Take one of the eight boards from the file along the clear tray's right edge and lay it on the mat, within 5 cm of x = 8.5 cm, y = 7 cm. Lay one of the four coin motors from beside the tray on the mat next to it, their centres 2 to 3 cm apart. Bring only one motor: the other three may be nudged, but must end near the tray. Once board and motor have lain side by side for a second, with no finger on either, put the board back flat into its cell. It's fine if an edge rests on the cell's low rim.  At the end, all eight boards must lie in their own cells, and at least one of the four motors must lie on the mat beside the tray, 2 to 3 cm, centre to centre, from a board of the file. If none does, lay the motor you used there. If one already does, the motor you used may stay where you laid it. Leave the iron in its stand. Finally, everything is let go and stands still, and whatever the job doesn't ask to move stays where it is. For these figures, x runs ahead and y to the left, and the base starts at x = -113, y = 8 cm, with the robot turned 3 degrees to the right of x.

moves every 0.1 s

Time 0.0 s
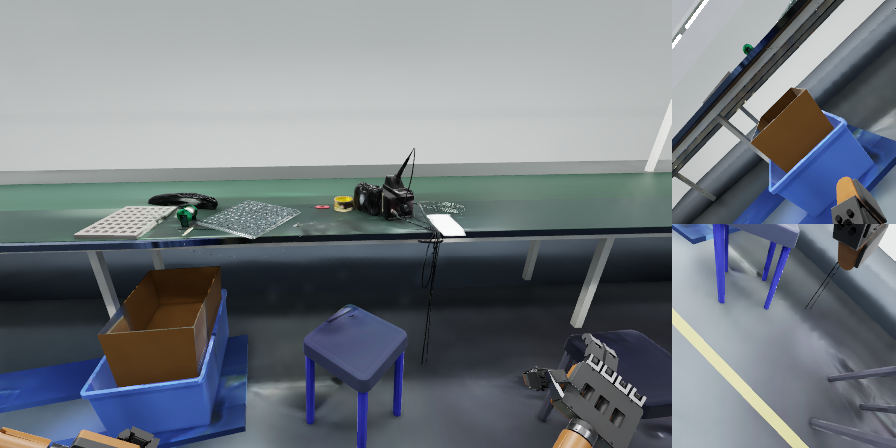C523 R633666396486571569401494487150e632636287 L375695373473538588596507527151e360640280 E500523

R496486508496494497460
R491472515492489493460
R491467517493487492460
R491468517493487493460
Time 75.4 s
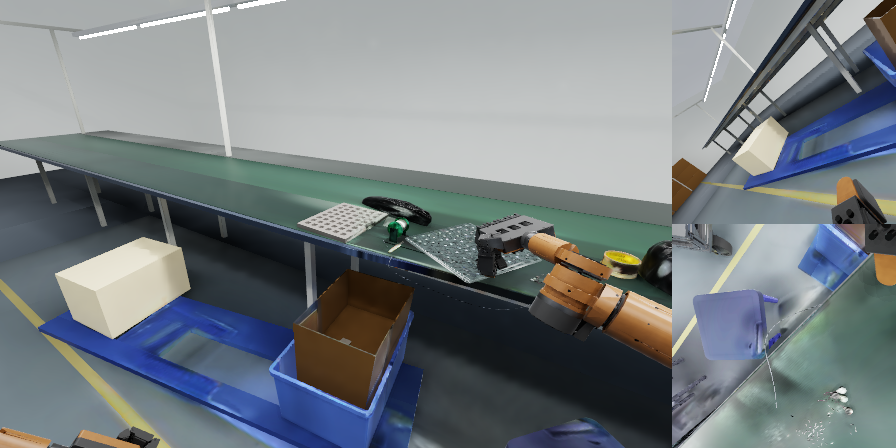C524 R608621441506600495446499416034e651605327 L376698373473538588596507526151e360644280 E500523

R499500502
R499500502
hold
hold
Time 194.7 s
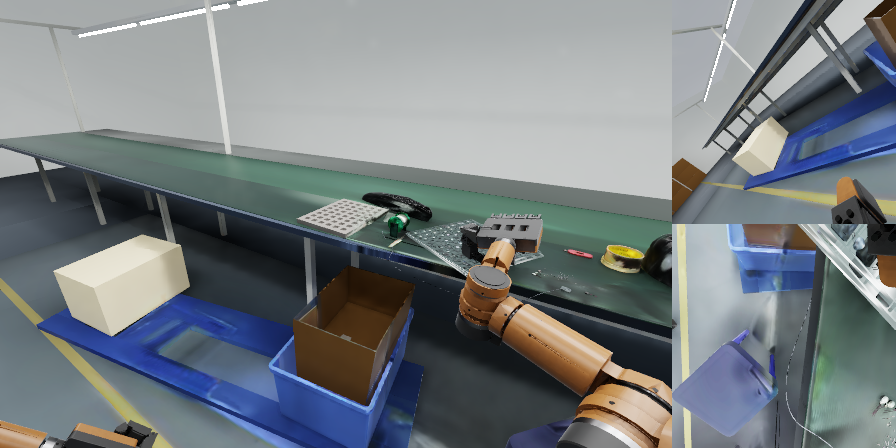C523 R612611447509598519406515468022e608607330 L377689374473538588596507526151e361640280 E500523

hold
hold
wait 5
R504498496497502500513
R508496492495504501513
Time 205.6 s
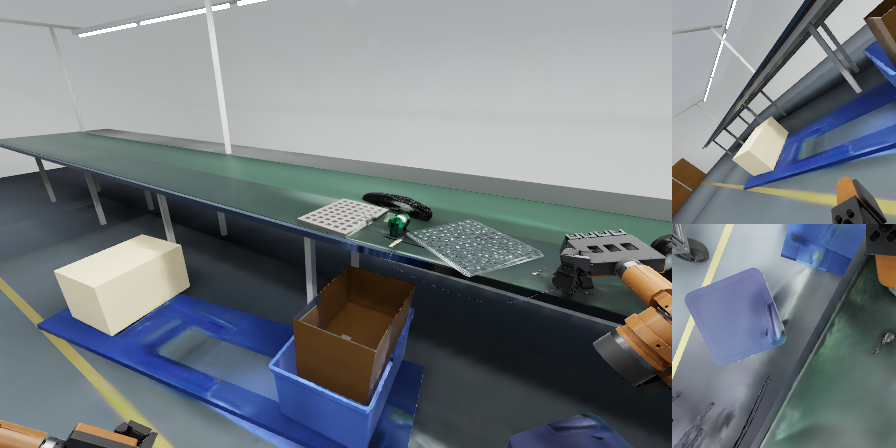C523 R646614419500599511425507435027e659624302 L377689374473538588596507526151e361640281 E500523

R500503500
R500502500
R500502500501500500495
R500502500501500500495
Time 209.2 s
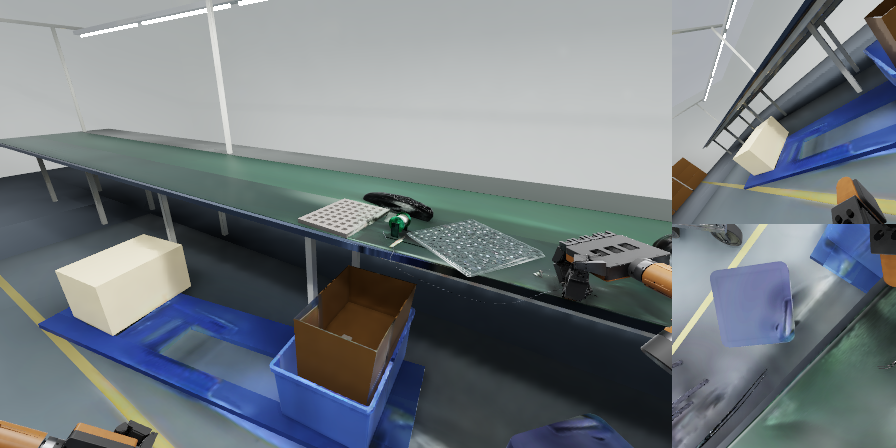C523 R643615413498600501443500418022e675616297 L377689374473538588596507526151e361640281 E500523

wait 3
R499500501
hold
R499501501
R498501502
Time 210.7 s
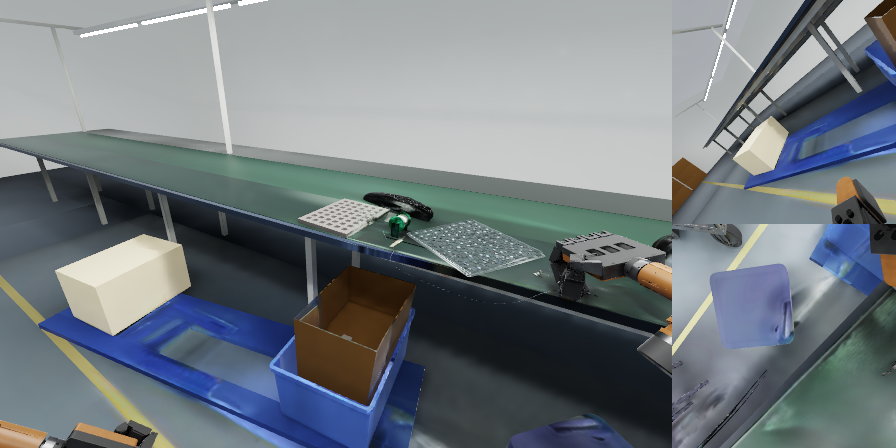C523 R641615413498600501443500418022e675615298 L377689374473538588596507526151e361640281 E500523

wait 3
R500498500500499500514
R500495500500499500514
R500497499500500500505
R499499498
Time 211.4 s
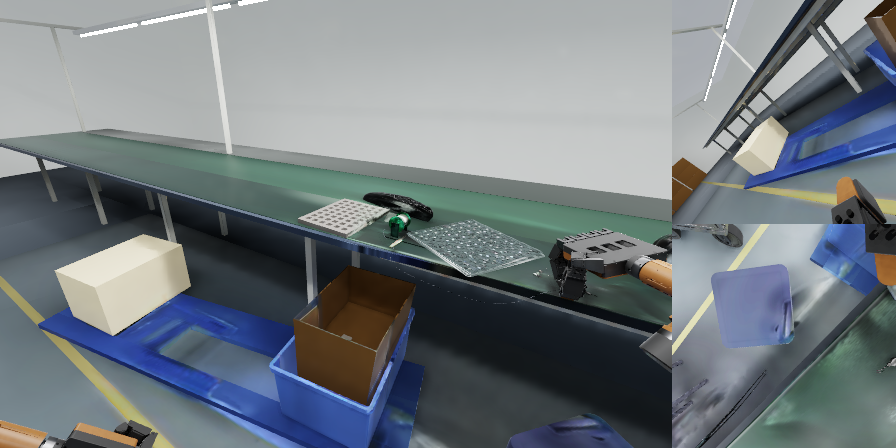C523 R641613413498600501444500417037e676614298 L377689374473538588596507526151e361640280 E500523

R498500498
R499500499
R500500499507502500500
R500501500514503501500
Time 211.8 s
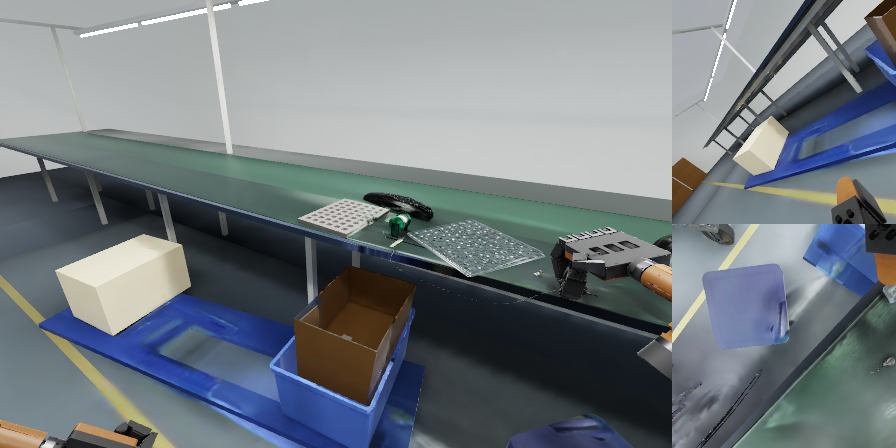C523 R640612413498600510443507418036e672619295 L377689374473538588596507526151e361640281 E500523

R498505499514503502500
R499506498513503501500e464533470
R500505498514503501500e455532470
R500505498514504502500
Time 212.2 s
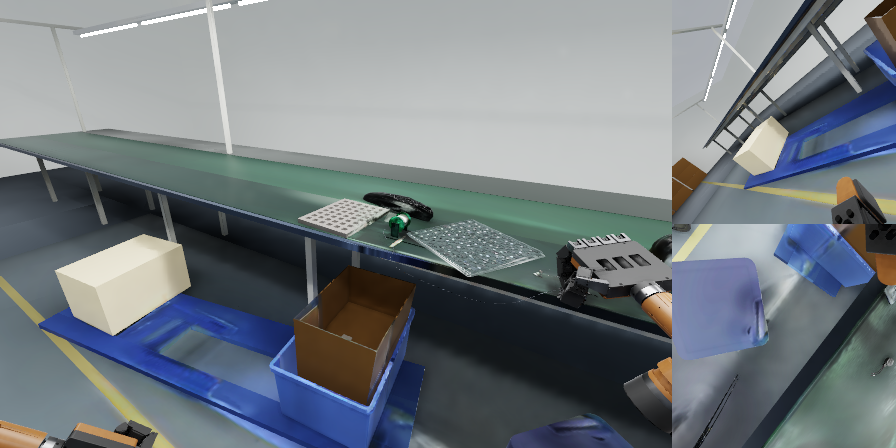C523 R640612412498595532439524425036e652633283 L377689374473538588596507526151e361640281 E500523

R500506498513504502500
R500505499514504502500
R500505499514504503500
R499506498513503504500
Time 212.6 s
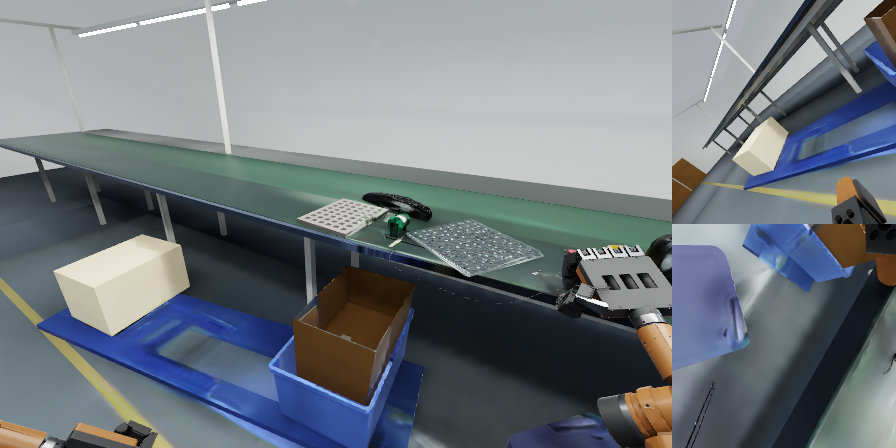C523 R641613412499585552435539435036e614640279 L377689374473539588596507527151e361640281 E500523

R498504499508502504500
R497505500502501502500 L500502501
R498504501e504496494 Le501495499
Re503492495 L500496499e501491499
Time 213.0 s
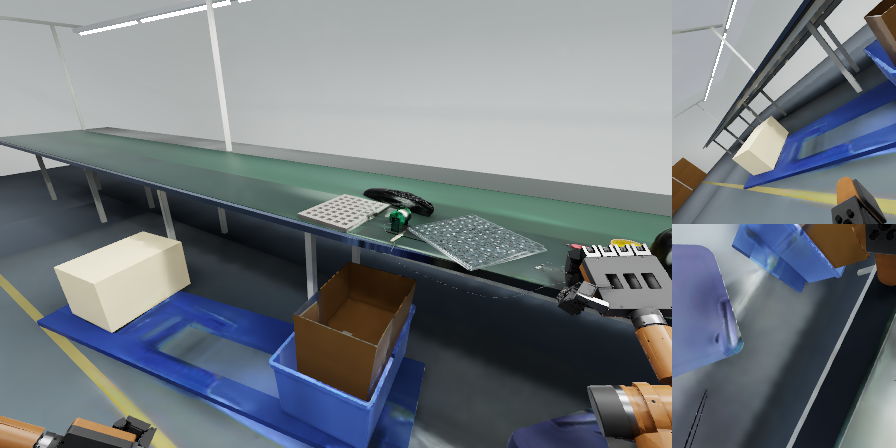C524 R638608410499583556433541438036e608637277 L374683373473538588596507526151e358638280 E500523

R497500500e501492497 L500494499e500491499
Re501492498 L500495500e500491499
Re501492498 Le501491499
Re500492498 Le501491499
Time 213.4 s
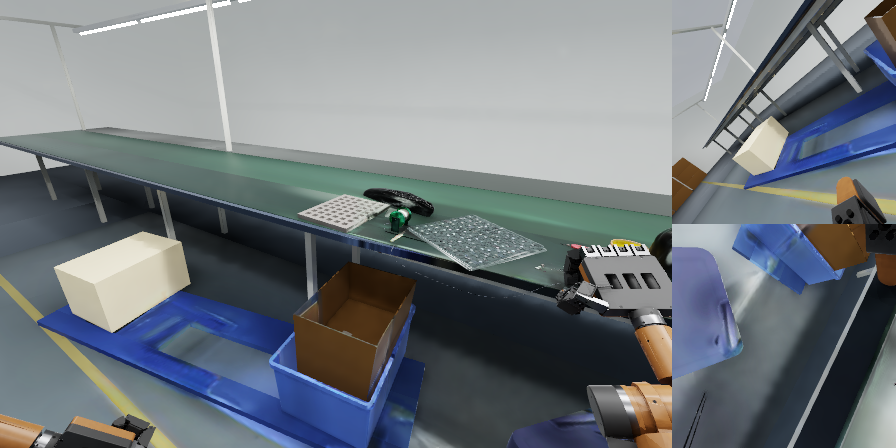C524 R637608410498583556433540438036e608637276 L374682372473538588596507526151e357638280 E500523

Re500492498 Le501491498
Re500492498 Le501491498
R500500500500500500496
R501501499
hold
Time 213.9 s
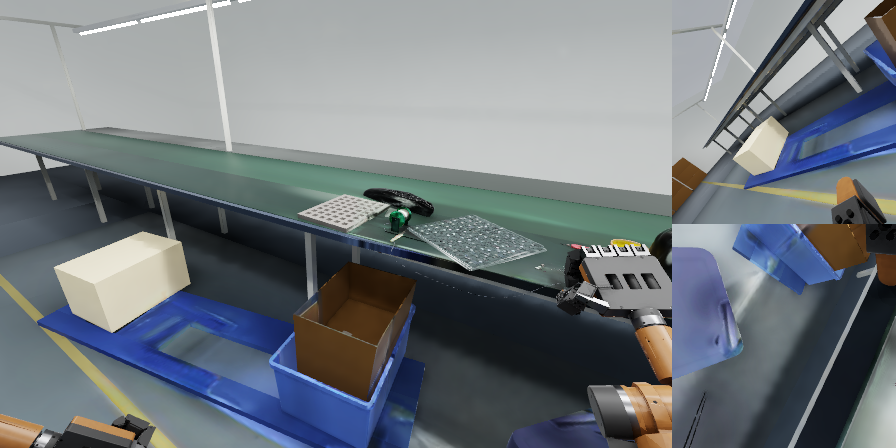C524 R637608410498583556433540438032e608637276 L374682372473538588596507526151e357638280 E500523

hold
R500501500502500500493
R500501501504501500493
R500501501504502500500
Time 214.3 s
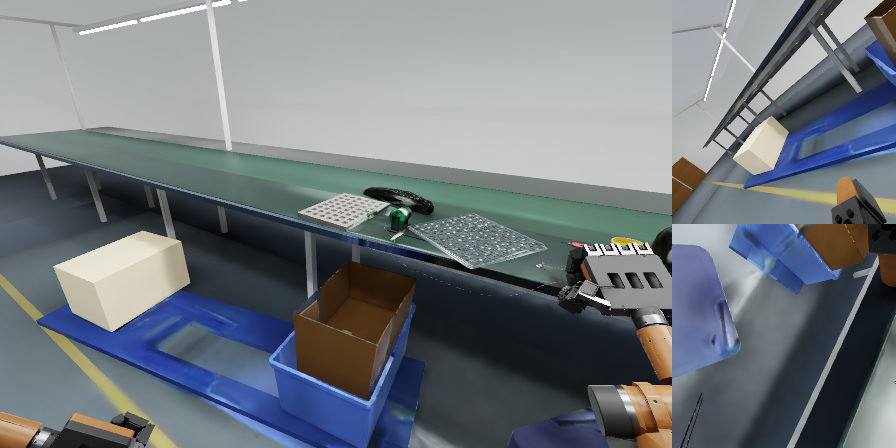C524 R638606410498581558433542439024e608638277 L374681372473539588596507526151e357639280 E500523

R499502500505502500500 L500502500
R499502500505502501494
R499502500505502501494
R499502500504501500500 L500495500
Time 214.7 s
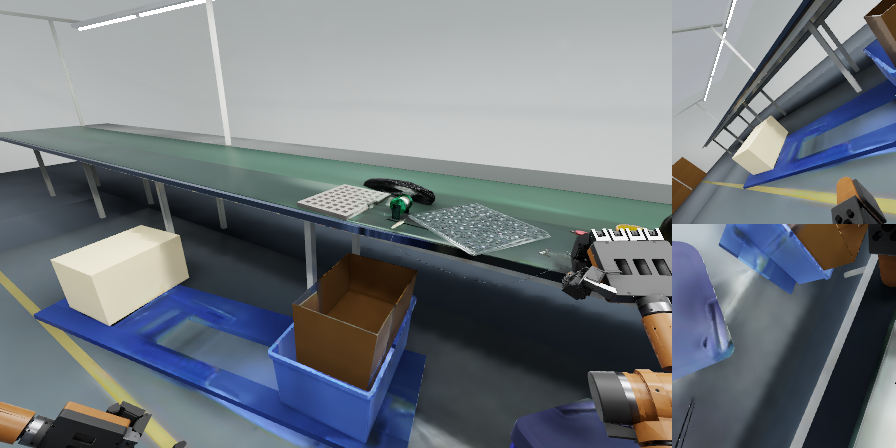C524 R642603412499578563432545442018e612643281 L379679373473538588596507527151e362644283 E500523

R499503500 L500494499
R499502500e501496497 L500493499e500495500
Re501492496 L500490498e500491500
Re501491496 L500491499e500490499
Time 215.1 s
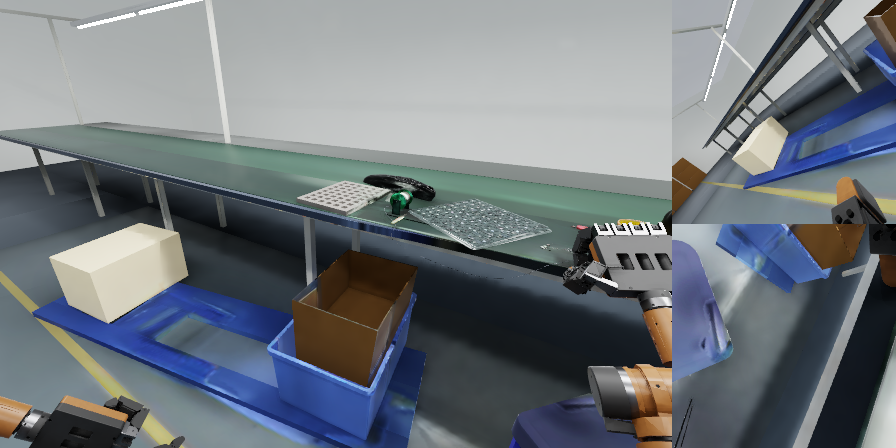C523 R635597411499577563432546443019e604640282 L371672373473538588596507526151e354641284 E500523

Re501490496 L500494500e500489498
Re501490496 L500497500e501490497
Re501490496 L500498499e501490496
Re501490496 Le501490496
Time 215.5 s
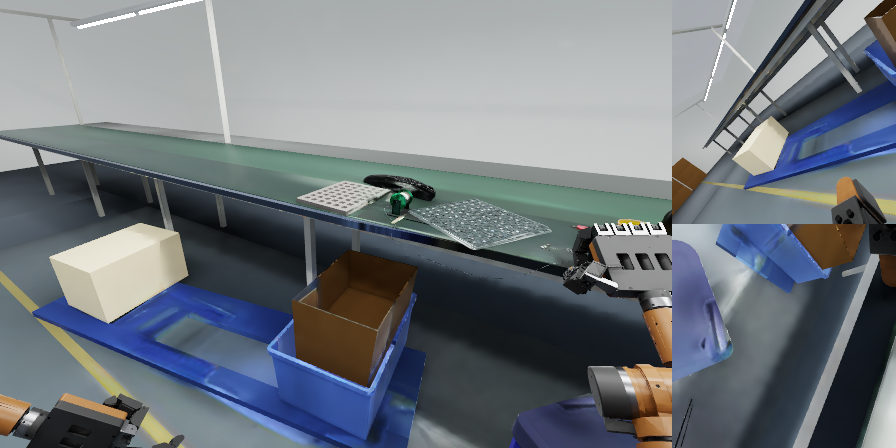C523 R635597411499577563432546443019e604640282 L371671373473538588596507526151e354640285 E500523

Re501490496 Le501490496
Re501490496 Le501490496
Re501490496 Le502490496
R500497500499500500500
R500494500498500500500
R499491501491500499500
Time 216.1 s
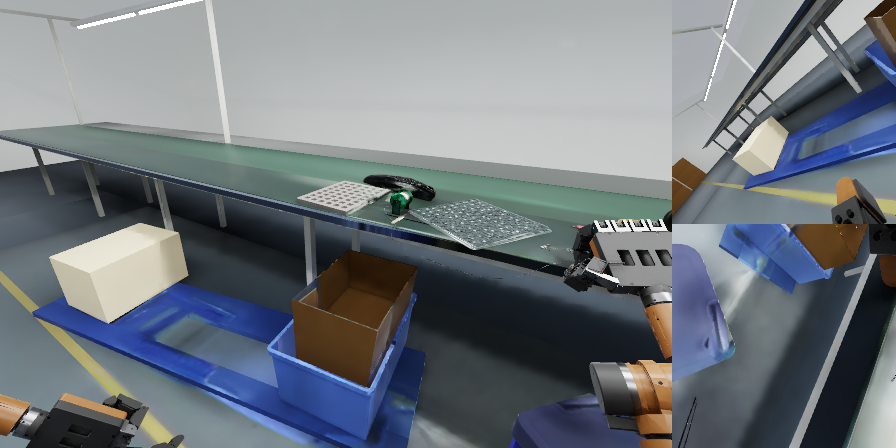C523 R635595411499581559431542441019e608639284 L371671373473538588596507526151e354640285 E500523

R500490503485500499500
R498489507487502499500
R497491511488504499500e559484534
R496492509491503499500e556483530
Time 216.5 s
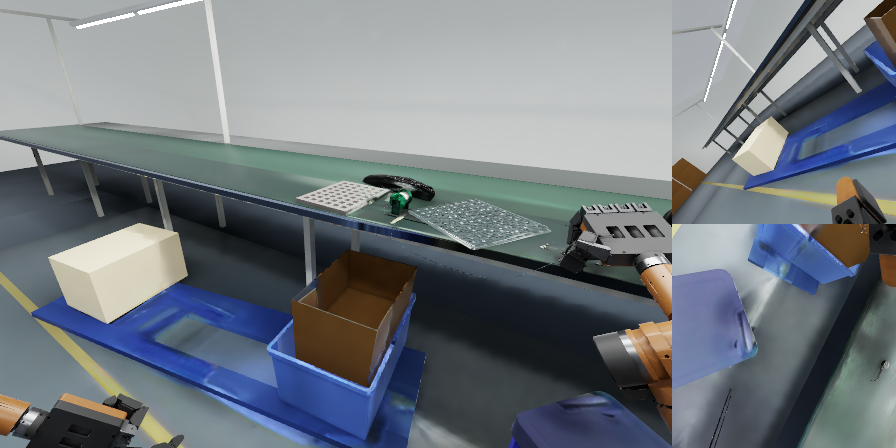C523 R634592414499591541428528436019e629636296 L371671373473538588596507526151e354640285 E500523

R499495509495503496500
R494496512496503500500
R493497513496503501500
R492497514496503500500e503487523
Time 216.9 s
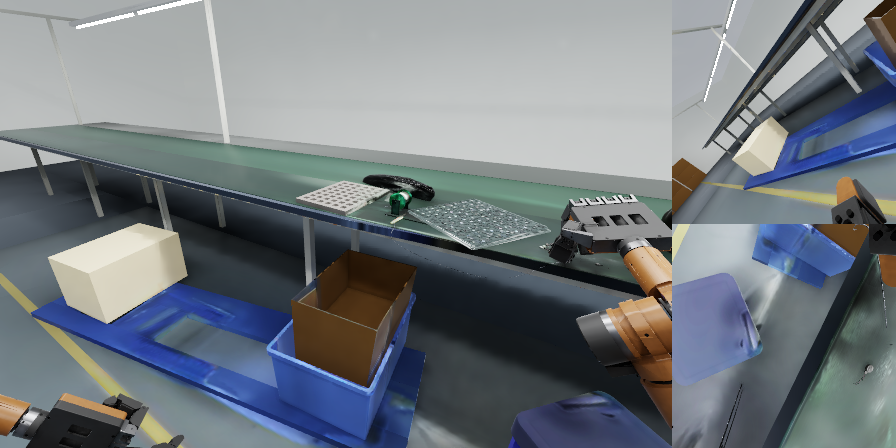C523 R632591419502594534425524438019e632631305 L371671373473538588596507526151e354640285 E500523

R492498513496504500500e505486522
R496498509497503499500
R494498509498502500500
R491499511498503501500
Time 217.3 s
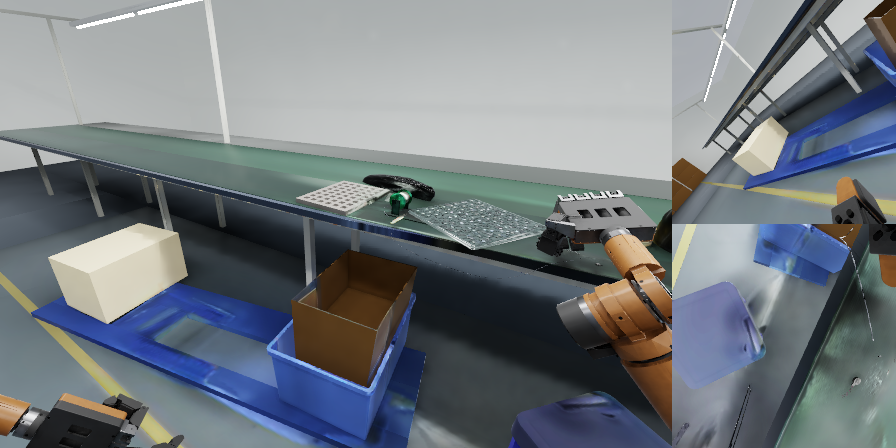C523 R629591423504596529422521441019e631626312 L371671373473538588596507526151e354640285 E500523

R490499512498503500500
R490499512498502500500e494491513
R490499511498502501500e494490513
R491499511498503500500
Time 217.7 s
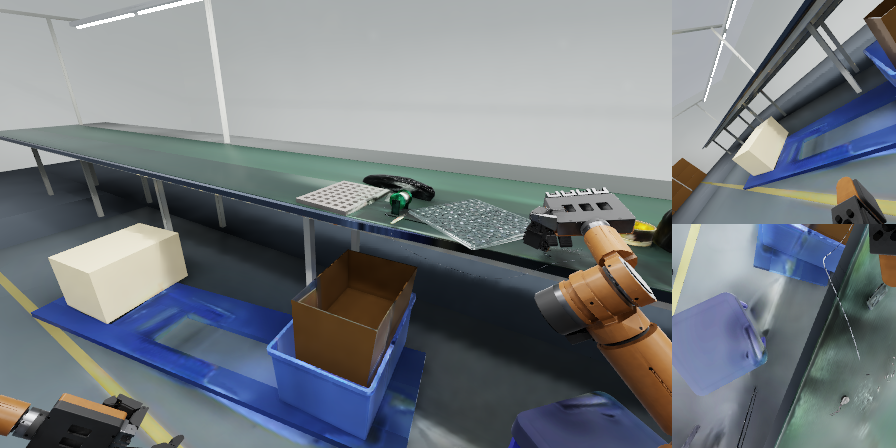C523 R626591427504597525419518444019e627622318 L371671373473538588596507526151e354640285 E500523

R490500512498503500500
R490500512499503500500
R490499512499503500500
R490500511
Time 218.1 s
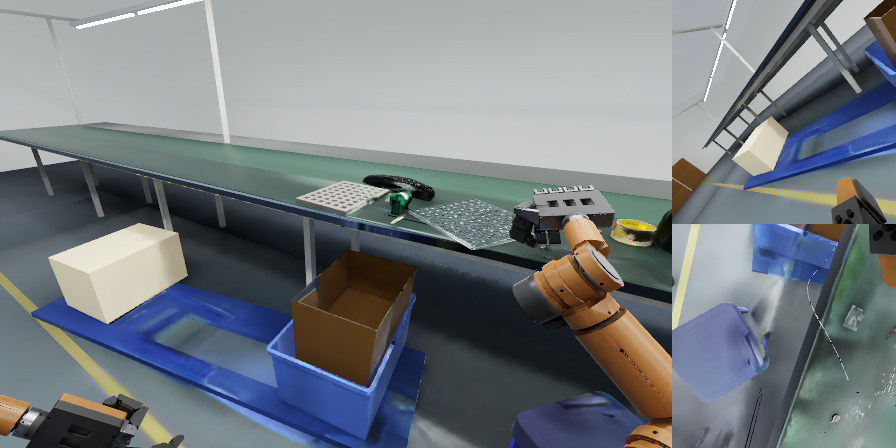C523 R622591432505597522416516448019e621618323 L371671373473538588596507526151e354640285 E500523

R490500511499502500500
R490501511499503500500
R490500511500502500500
R490500511500502500500
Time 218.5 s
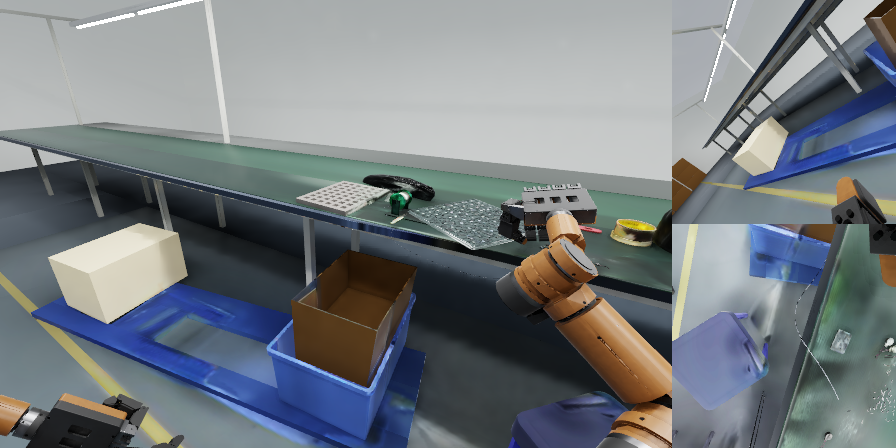C523 R618591437506598521414516452019e617615326 L371671373473538588596507526151e354640285 E500523

R492501508499502500500
R492501508
R489500510e500493506
R489500510e500493506
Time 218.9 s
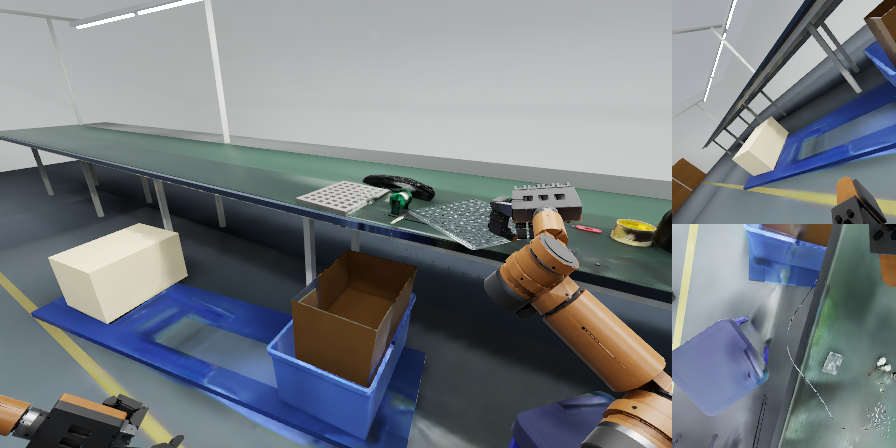C523 R614591440506598520413515453019e615611329 L371671373473538588596507526151e354640285 E500523

R490500510
R489501509
R489500509
R490500509
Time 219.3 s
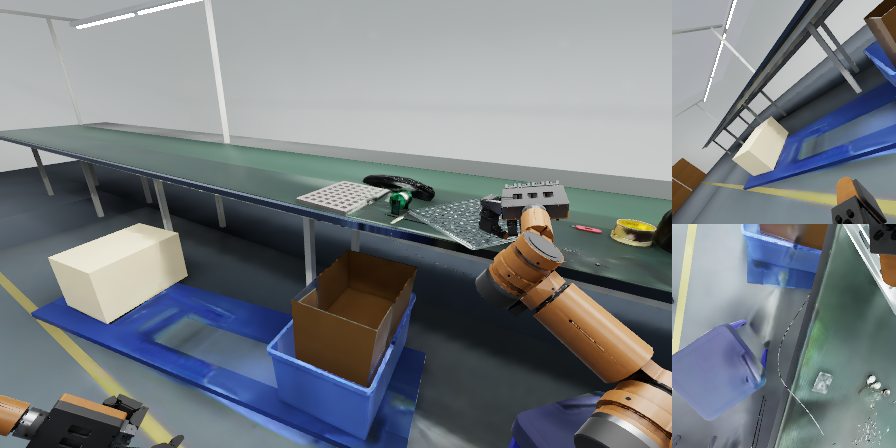C523 R610591444506598520413515453019e612608331 L371671373473538588596507526151e354640285 E500523

R491502508
R492503507
R492502506
R493502506
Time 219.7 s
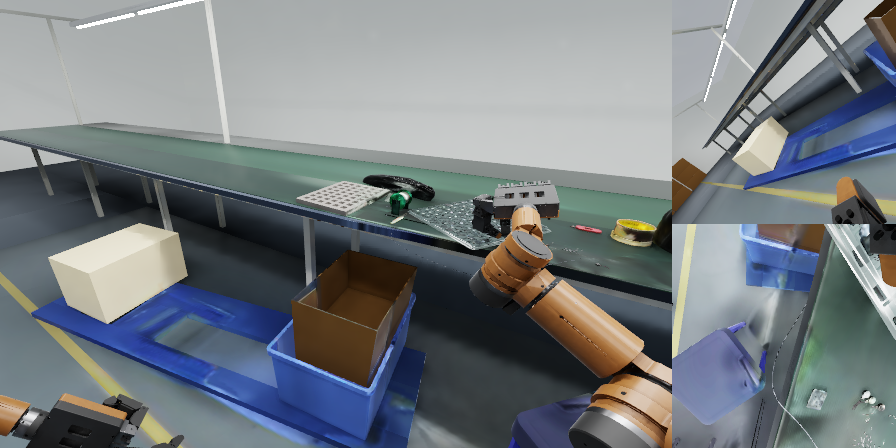C523 R607592446506598520413515453019e611606332 L371671373473538588596507526151e354640285 E500523

R494503505
R495503504
R495504503e505498502
R497504502e506499501
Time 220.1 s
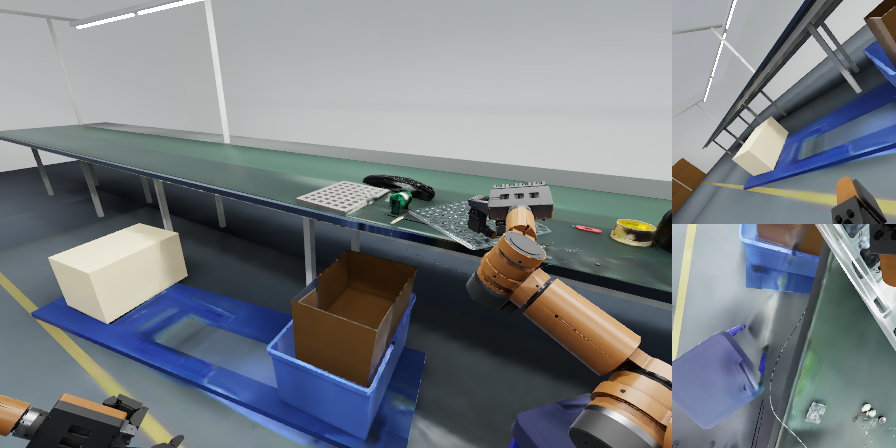C523 R605593447506598521413515453019e611605332 L371671373473538588596507526151e354640285 E500523

R500503502
R499501501500499500511
R499499501500499500511
R499499501500500500510
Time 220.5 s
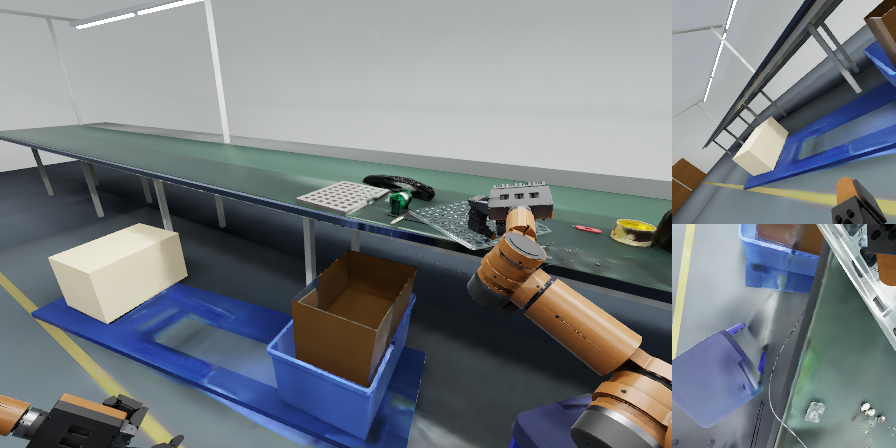C523 R605592447506598521413516453032e611605332 L371671373473538588596507526151e354640285 E500523

R498498501500500500507
R498495501
R499493501
R499493501
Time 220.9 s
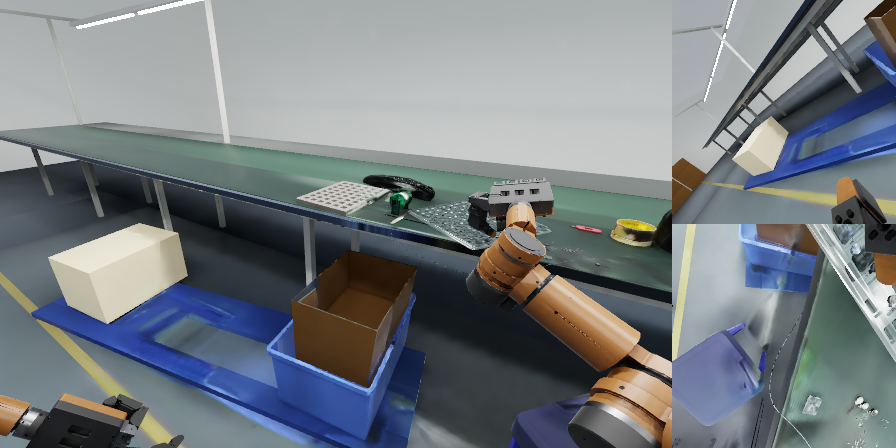C523 R605590447507598521413516453037e611604333 L371671373473538588596507526151e354640285 E500523

R499493501
R499496501
hold
R499501501
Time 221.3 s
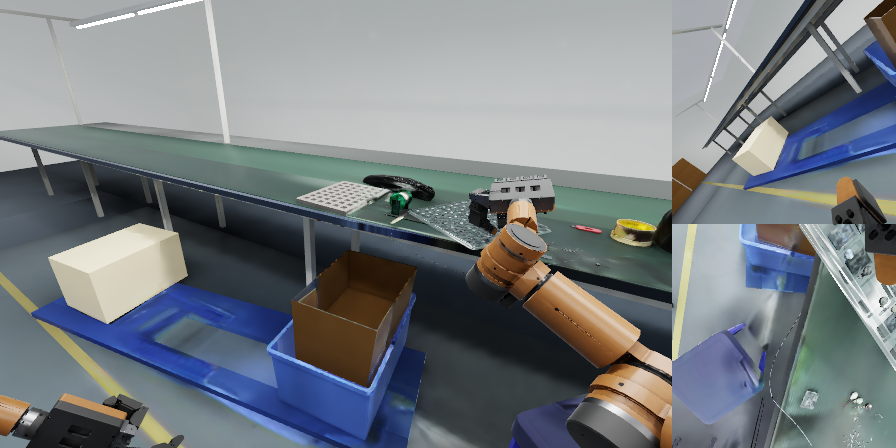C523 R605588447506598521413516453037e610603334 L371671373473538588596507526151e354640285 E500523

R499501501
hold
hold
hold
R504501496499495500495
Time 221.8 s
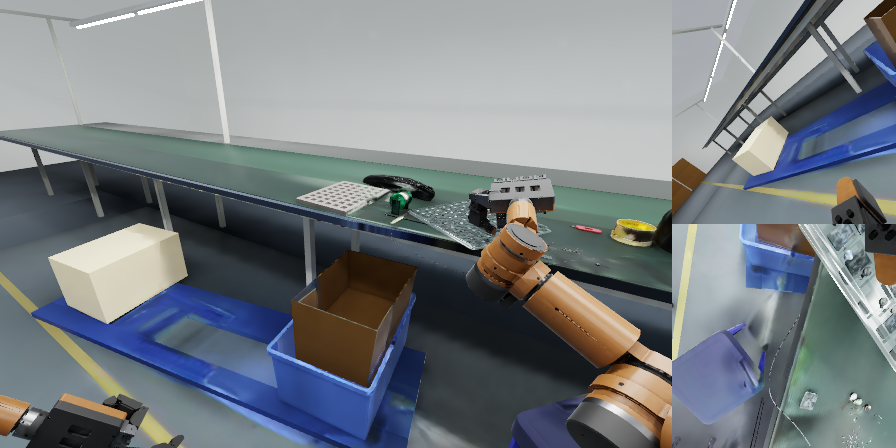C523 R605588447506598520414516451035e611604333 L371671373473538588596507526151e354640285 E500523

R508500492499490500495
R509501491499489501500
R510502490499489501500
R510502490499489501500
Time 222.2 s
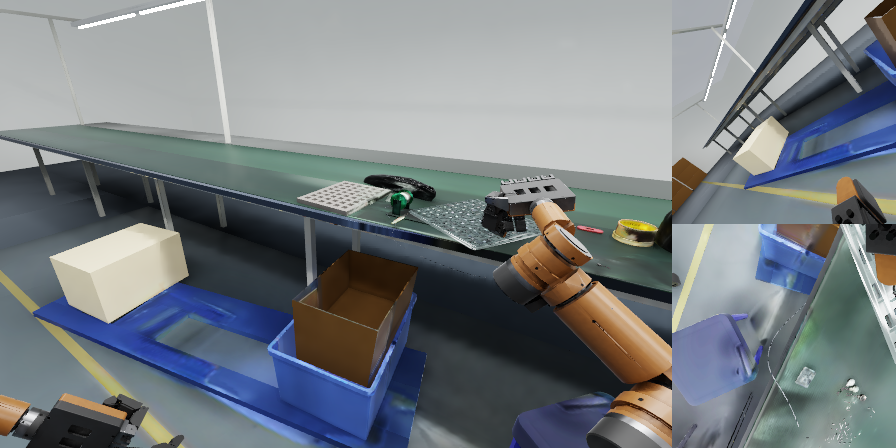C523 R608589443502598519424514437032e620610330 L371671373473538588596507526151e354640285 E500523

R507501494499493500500
R506501494499494500500
R508502491499492500500
R510502490499491501500e532503494
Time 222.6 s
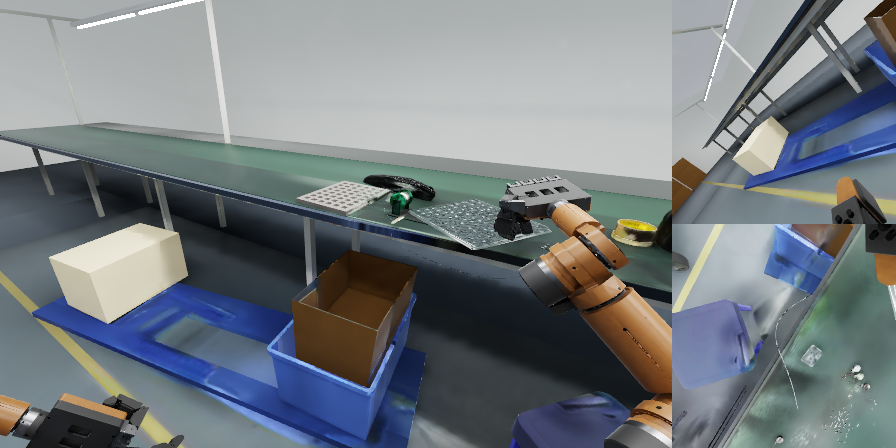C523 R611589440500598517432513428032e628613327 L371671373473538588596507526151e354640285 E500523

R509502491499492501500e536500495
R511502491499492499500
R511503490499491499500
R511502490499492500500
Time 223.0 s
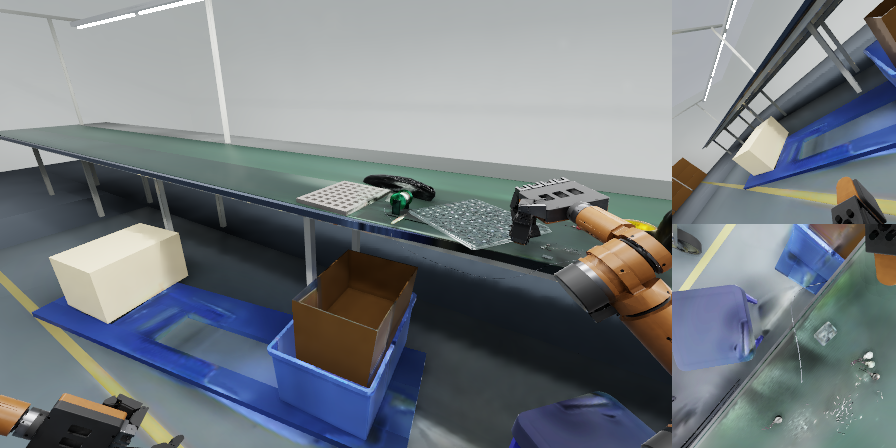C523 R615590435498599515442511419032e642612324 L371671373473538588596507526151e354640285 E500523

R510502490499492500500e543490490
R506501495499495500500e536488493
R509503495499496499500
R507502493499493500500
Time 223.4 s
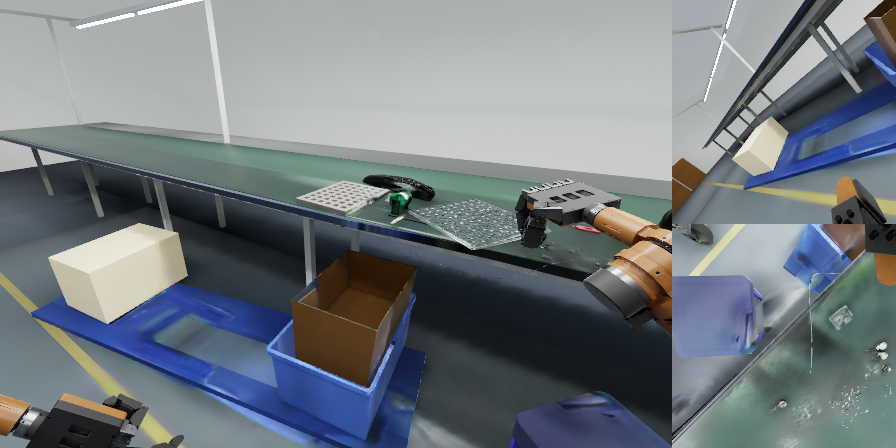C523 R618591432496599514451510414032e655609321 L371671373473538588596507526151e354640285 E500523

R508503493499493500500e533488488
R508502493499494500500e534485487
R510503493499495499500
R505502496500497500500
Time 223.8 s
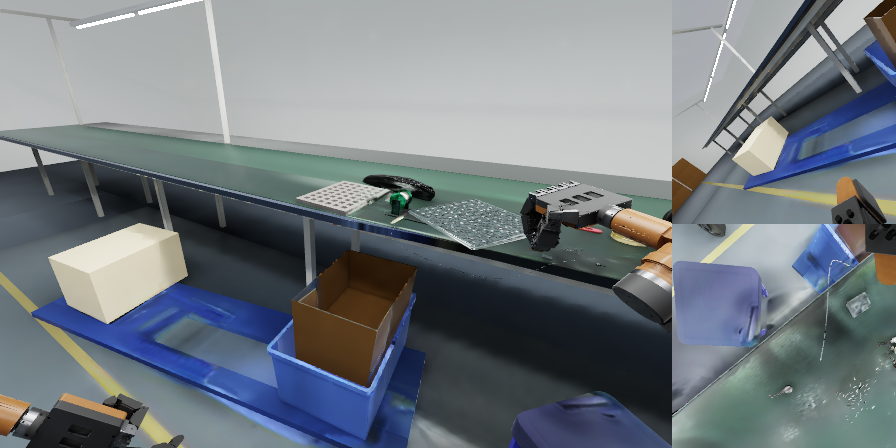C523 R621591429494599512458509409032e666604316 L371671373473538588596507526151e354640285 E500523

R504502497500496500500
R504502496499495500500e523484490
R506503496499496500500e524481489
R507503497500496498500
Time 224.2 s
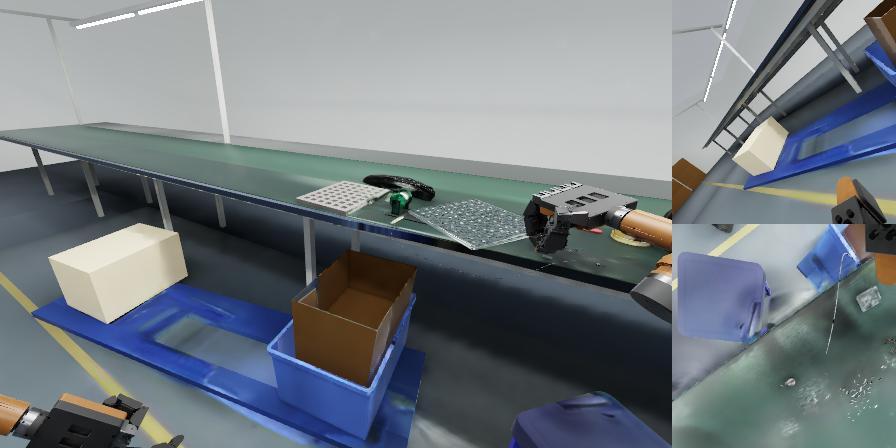C523 R622592428493599511465508407032e674599312 L371671373473538588596507526151e354640285 E500523

R505503497499496499500
R504502497499496500500
R504502497500497500500
R503502497500497500500
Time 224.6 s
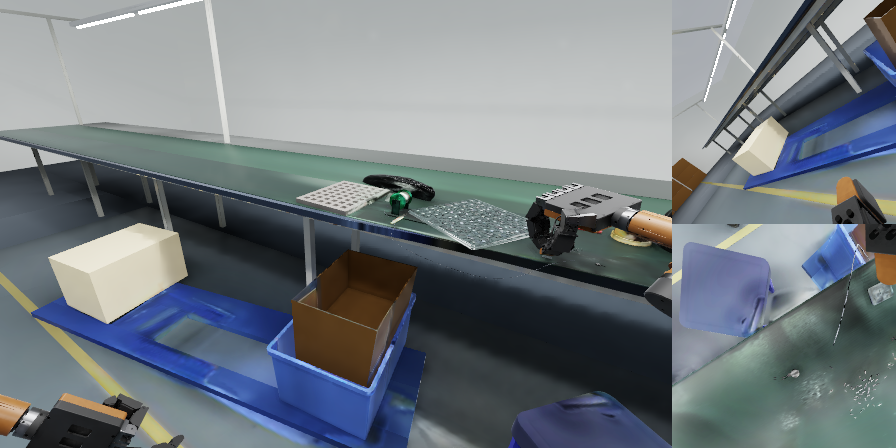C523 R624592427493599510470507405032e678595310 L371671373473538588596507526151e354640285 E500523

R502501498e511486494
R503502498499498500500e511486495
R504503498
R502501499500498500500
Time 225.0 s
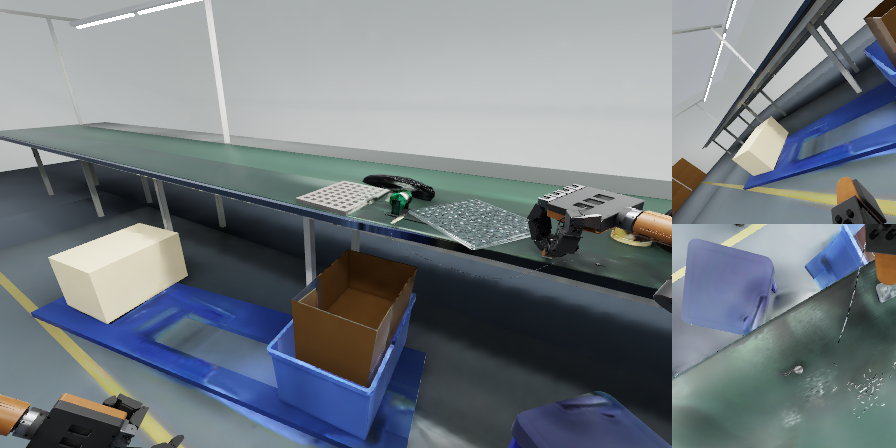C523 R624593426493599509473507404032e681591308 L371671373473538588596507526151e354640285 E500523

R501502499
R502502498499499500500
R502502498499498500500e507489496
R502502499
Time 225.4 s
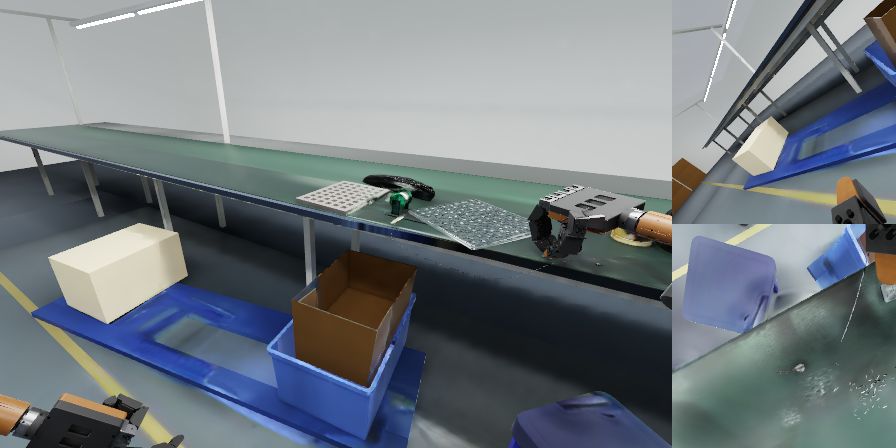C523 R625593425492599508476506403032e684588306 L371671373473538588596507526151e354640285 E500523

R503502499500498499500
R502501498
R502501499500498500500
R501502499
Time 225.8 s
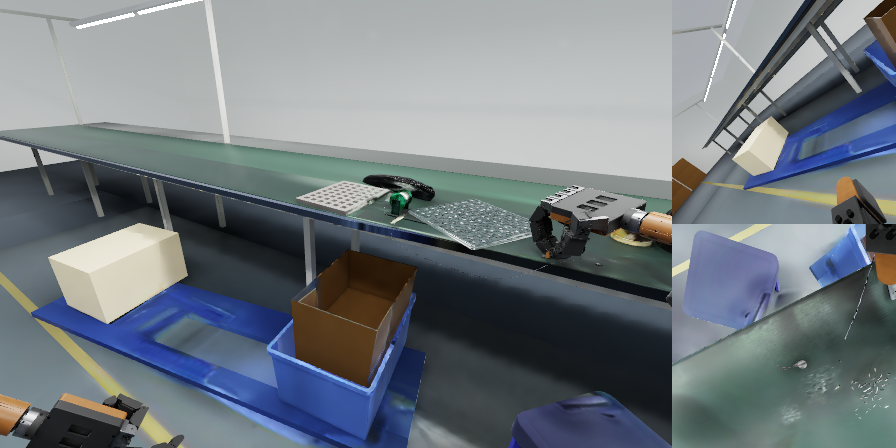C523 R626594424492599508479506402032e685585305 L371671373473538588596507526151e354640285 E500523

R502502499500499500500
hold
Re502495499
Re502496499
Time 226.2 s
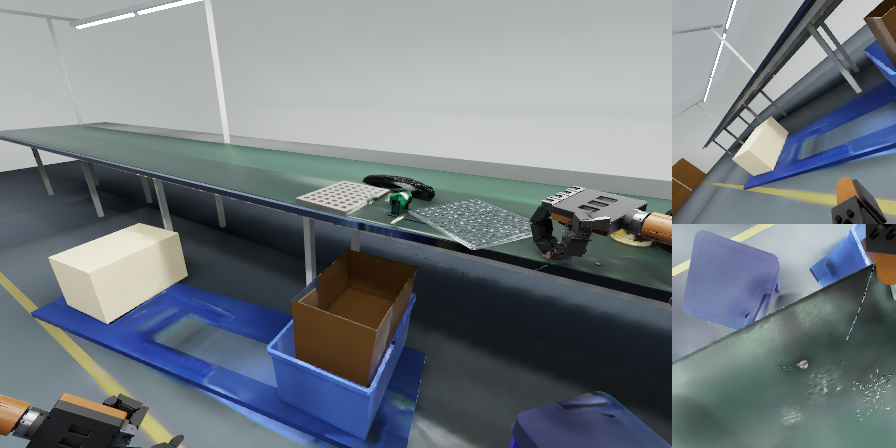C523 R626594424492599508480506402032e686584304 L371671373473538588596507526151e354640285 E500523

R502501500
hold
hold
hold
